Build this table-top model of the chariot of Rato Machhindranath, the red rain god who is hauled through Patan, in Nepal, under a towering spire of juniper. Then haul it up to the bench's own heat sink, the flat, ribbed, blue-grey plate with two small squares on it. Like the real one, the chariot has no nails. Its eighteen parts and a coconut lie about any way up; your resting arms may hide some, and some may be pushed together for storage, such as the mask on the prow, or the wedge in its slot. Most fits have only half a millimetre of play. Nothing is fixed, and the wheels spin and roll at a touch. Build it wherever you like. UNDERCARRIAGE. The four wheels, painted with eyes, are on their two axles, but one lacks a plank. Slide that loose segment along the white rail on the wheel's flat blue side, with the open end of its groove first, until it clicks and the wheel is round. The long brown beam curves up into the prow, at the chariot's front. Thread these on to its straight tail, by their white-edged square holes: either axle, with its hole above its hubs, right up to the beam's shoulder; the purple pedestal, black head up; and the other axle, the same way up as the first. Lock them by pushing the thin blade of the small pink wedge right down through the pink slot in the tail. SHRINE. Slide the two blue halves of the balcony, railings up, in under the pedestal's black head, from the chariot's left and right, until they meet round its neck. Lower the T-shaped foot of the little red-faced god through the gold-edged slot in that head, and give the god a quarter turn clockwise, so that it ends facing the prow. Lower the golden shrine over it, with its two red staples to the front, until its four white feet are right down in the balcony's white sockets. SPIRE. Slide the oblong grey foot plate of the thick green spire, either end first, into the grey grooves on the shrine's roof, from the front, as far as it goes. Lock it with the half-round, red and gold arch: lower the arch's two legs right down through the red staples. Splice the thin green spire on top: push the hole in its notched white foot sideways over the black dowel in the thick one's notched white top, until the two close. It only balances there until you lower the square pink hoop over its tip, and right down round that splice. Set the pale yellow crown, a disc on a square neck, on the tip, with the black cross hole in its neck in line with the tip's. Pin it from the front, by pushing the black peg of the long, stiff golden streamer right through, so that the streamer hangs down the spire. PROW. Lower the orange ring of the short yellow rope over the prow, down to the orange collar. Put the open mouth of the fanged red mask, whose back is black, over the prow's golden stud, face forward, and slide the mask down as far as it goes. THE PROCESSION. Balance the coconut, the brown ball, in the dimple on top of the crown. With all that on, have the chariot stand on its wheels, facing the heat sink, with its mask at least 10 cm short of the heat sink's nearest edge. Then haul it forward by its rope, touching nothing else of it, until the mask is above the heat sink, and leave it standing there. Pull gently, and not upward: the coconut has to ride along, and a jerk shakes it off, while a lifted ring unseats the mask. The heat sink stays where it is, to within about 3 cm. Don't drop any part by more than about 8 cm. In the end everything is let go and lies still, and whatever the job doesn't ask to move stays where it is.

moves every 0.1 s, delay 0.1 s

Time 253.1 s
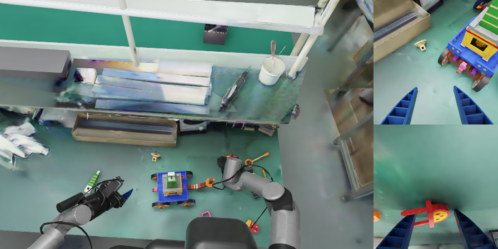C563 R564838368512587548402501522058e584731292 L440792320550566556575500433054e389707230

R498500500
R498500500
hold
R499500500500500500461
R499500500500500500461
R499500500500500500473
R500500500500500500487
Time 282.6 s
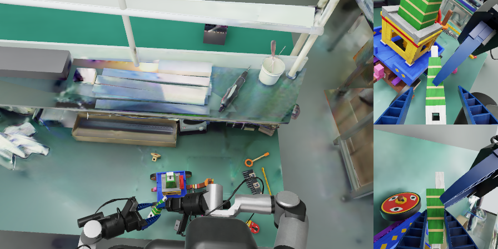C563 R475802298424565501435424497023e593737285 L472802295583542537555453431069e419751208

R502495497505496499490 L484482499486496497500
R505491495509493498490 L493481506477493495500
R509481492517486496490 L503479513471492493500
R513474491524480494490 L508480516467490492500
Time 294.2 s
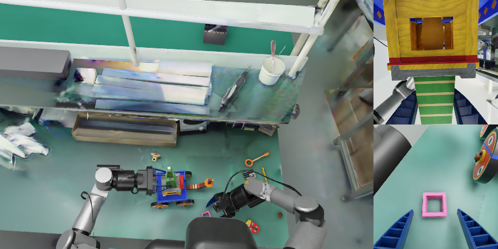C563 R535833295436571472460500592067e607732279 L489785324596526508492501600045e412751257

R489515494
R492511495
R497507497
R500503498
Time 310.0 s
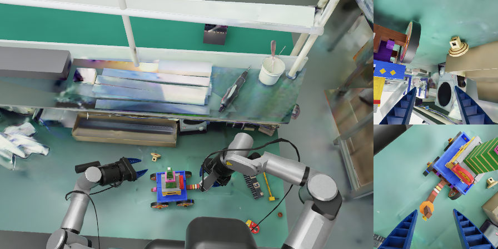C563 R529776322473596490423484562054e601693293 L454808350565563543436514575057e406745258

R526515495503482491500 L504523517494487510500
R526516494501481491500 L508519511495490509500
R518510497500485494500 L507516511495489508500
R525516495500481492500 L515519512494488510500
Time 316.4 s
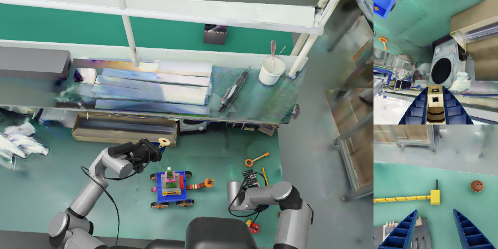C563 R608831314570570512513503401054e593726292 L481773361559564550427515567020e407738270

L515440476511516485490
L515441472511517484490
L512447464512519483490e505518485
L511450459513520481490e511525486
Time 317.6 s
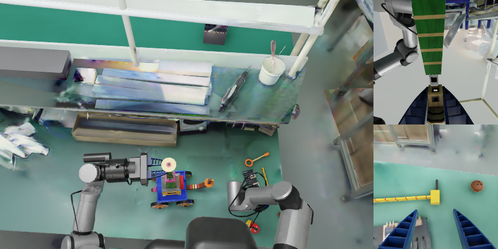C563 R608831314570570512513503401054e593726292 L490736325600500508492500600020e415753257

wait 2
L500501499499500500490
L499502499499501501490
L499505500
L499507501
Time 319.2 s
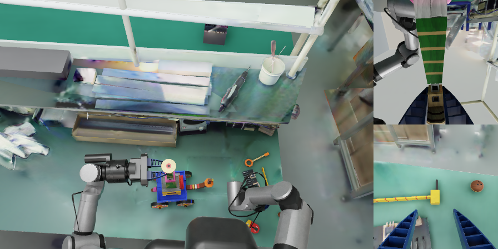C563 R608831314570570512513503401054e593726292 L490740324600500507493501600020e415754257

L500509500
L500508500
L500506500
L500503500
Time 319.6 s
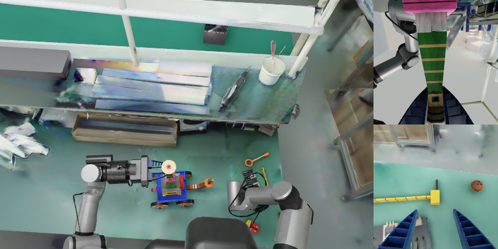C563 R608831314570570512513503401054e593726292 L490743324600500507493501600020e416755256

hold
hold
hold
R505503501501500501488
R510507502501500501488
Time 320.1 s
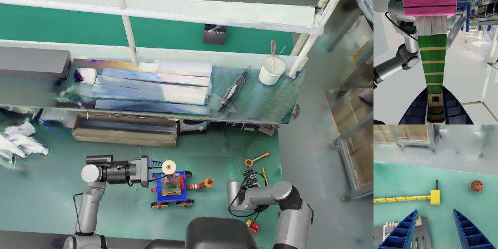C563 R608832314570570512513503401052e593726291 L490743324600500507493501600020e416755256

R515511501500500500493
R516514501e511517485
R513512501e512519484
R510511496
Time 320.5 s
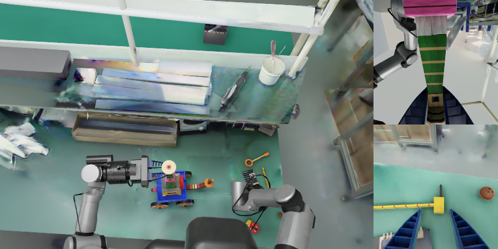C563 R613836316570570513515504401043e596729289 L490743324600500507493501600020e416755256

R505506499
R502502500
hold
hold
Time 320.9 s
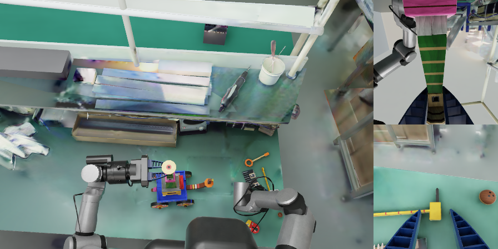C563 R615837315570570512513503401043e597731287 L490743324600500507493501600020e416755256

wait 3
R499501500500500500463
R499500500500500500463
R500500501500500500476
R500500501500500500490
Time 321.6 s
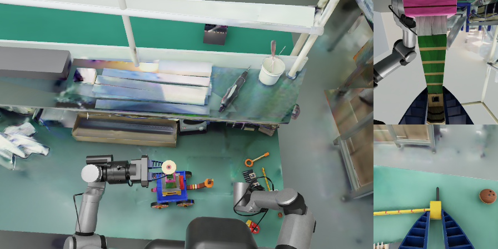C563 R615838315570570512513503401017e597732287 L490743324600500507493501600020e416755256

R500500500500500500491
R500500500500500500491
hold
hold
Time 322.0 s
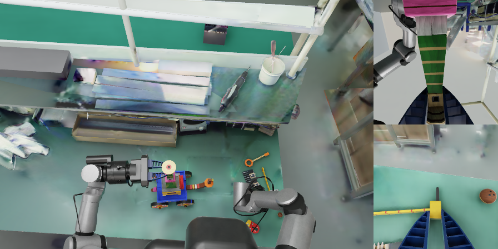C563 R615838315570570512513504401016e597731287 L490743324600500507493501600020e416755256

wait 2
R500492500
R500485500
R495470506502502504490
R488460510503503508490e526468499
R477451520506507516490e531457496
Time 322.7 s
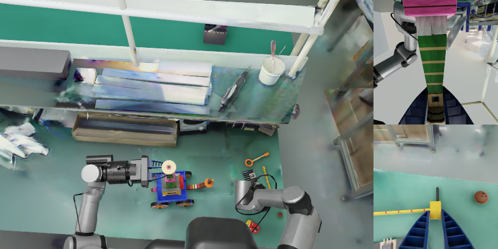C563 R614830316568573511512505401016e602725287 L490743324600500507493501600020e416755256

R466450523508511524490
R460447530510515528490
R457448529509517530490
R456449528508519531490
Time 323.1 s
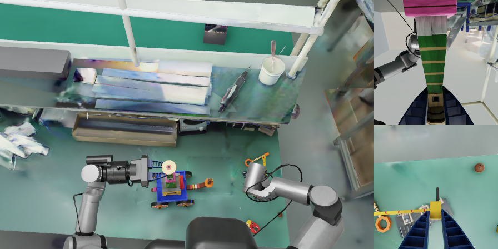C563 R599811323541591508490513401016e614708284 L490743324600500507493501600020e416755256

R457450525507521531490
R458453523506523530490
R460455521504524530490
R460457517502524530490
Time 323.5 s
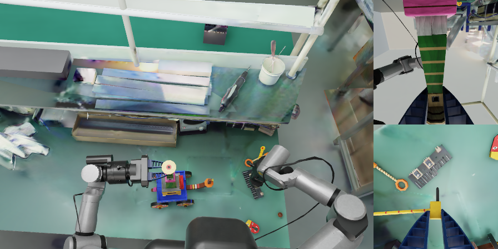C563 R580792331499600508455507411016e621698277 L490743324600500507493501600020e416755256

R462460515501525529490
R461463511499525529490
R461465509498525529490
R461467505497524529490
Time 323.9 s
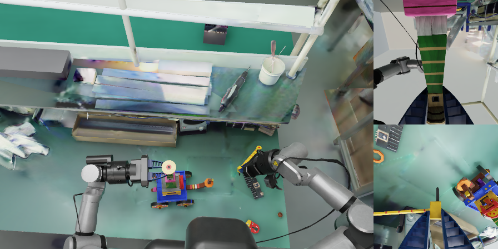C563 R562775337460591515428480433016e626695270 L490743324600500507493501600020e416755256

R460469502496523529490
R460472499495523529490
R458473496495522530490
R458476492494521531490
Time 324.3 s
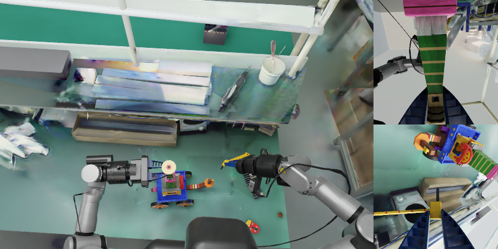C563 R545761339433568529427444462016e630696264 L490743324600500507493501600020e416755256

R457477490493521531490
R456479486494520531490
R453480482495518532490e497508509
R451484477495516533490e492524518
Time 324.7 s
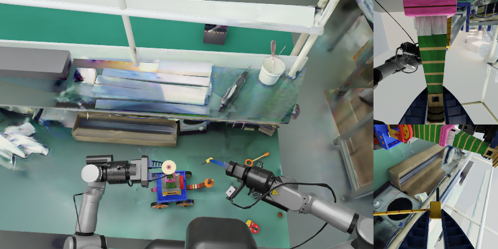C563 R528750336421536549453413488016e631700261 L490743324600500507493501600020e416755256

R449485475496514533490
R453492475495511527490
R458496477496508522490
R471498485498504513490
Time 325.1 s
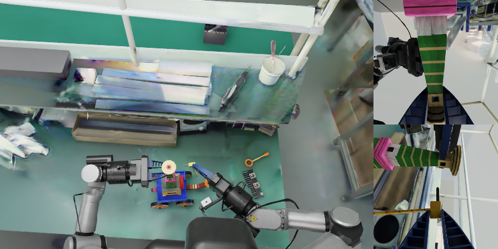C563 R510744329423506564491400498016e625715268 L490743324600500507493501600020e416755256

R482501491498501505490
R492500497
R496500498
hold
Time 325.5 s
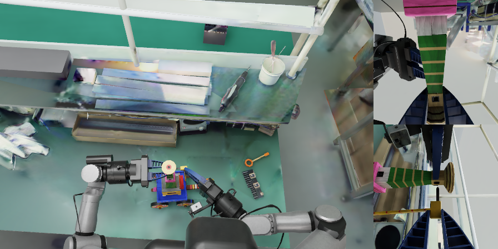C563 R504744325425501566498400500016e620724271 L490743324600500507493501600020e416755256

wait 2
R498501499
R496501499500499501490
R493501500
R491502499
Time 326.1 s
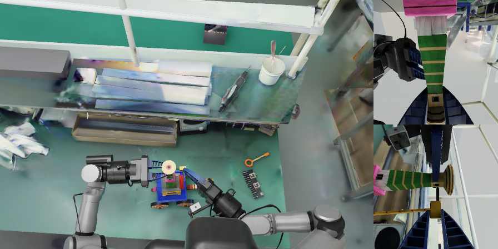C563 R502744325424501565499400500016e619725271 L490743324600500507493501600020e416755256

R492501500
R494500500
R496499500
R499500500
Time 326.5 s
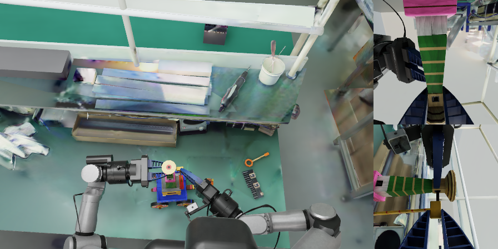C563 R500745325424501565499400500016e617727273 L490743324600500507493501600020e416755256

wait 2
R499499500
R497499499
R494499499
R492499499
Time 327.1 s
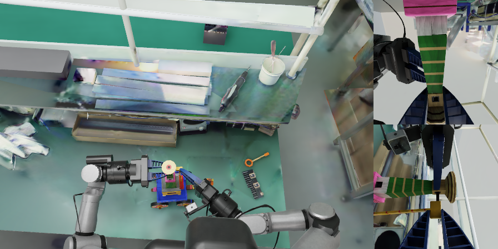C563 R499744325424501565499400500016e616727274 L490743324600500507493501600020e416755256

R491499499
R491499499
R493499499
R495499499
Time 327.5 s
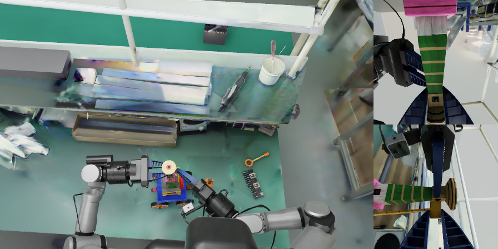C563 R496744325424501565499400500016e614729275 L490743324600500507493501600020e416755256

R497500499
hold
hold
hold
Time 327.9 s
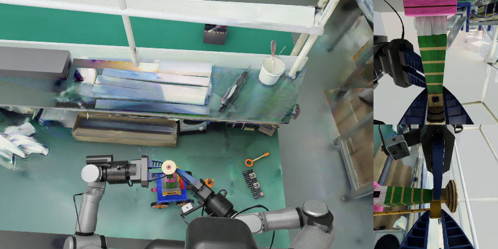C563 R495744325424501565499400500016e613730276 L490743324600500507493501600020e416755256

R499499499500499500514 L500500500500500500514
R499499500500499500510 L500500500500500500510
R500500500500499500507 L500500500500500500507
hold
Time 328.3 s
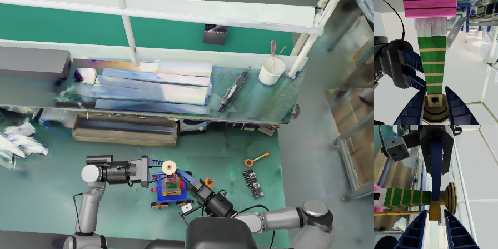C563 R495744324423501564500400500026e613729276 L490744324600501507493501600029e416755256

hold
hold
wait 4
R504500497 L494499499500500500511
R508500493 L489499499500500500511
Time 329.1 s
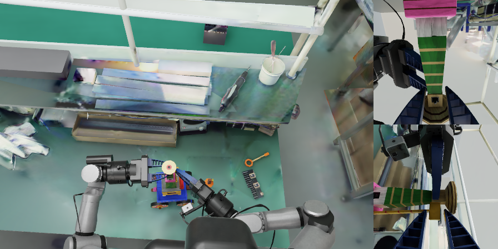C563 R495744324423501564499400500026e614729275 L490743324600500507493501600031e416755256

R519503489499502502500 L478503500500499501507
R529507487497504503500 L470506499500499503500
R543518495492509507500 L469523499499499509500
R552524504489513510500 L472537499499500514500
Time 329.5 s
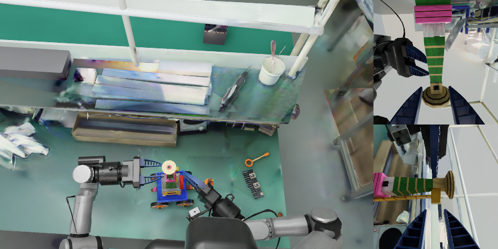C563 R504746321426499568504400503026e619729268 L481746323600504507492501600039e413753255

R558533512487517512500 L477554499498500519500
R559535515486519513500e511508464 L481564499498500522500
R558537516485519514500e507509468 L483568498498500522500
R559537517485520514500 L484568498498500520500
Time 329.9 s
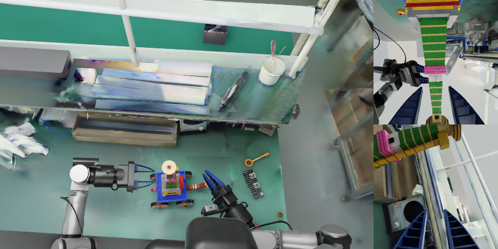C563 R526758327444502583525405519026e625731255 L472768323595531507492501600039e409749254

R558538518485521514500 L485568498498500519500
R556539517484522516500 L486568497499500518500
R553540518483522517500 L487564498499500517500e509509501
R551540518483522517500 L488563498498500516500e512511503
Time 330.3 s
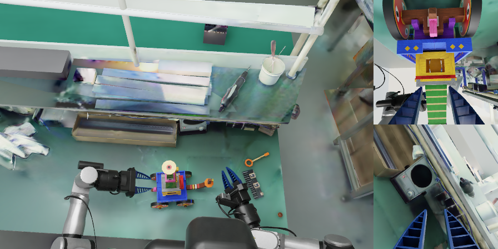C563 R550774334469514594552420529026e626733248 L466796322583556507492501600039e409749254

R550540519483524518500e494512493 L492553499499500512500
R548542520482525518500e493513496 L493547499499500510500
R543543520482525519500 L495532499500500507500
R540541521483525519500 L498520500500500505500
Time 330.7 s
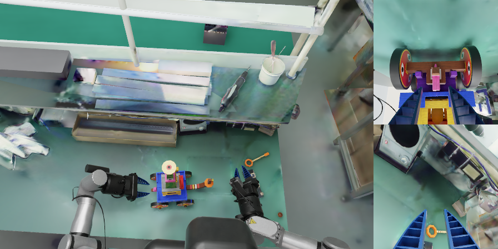C563 R570792342496536593580445525026e624737248 L462817321572569505492501600039e413753255

R535540522483525519500 L499508501
R532539523483525519500 L500503500
R526539523482525520500
R523539524482525520500
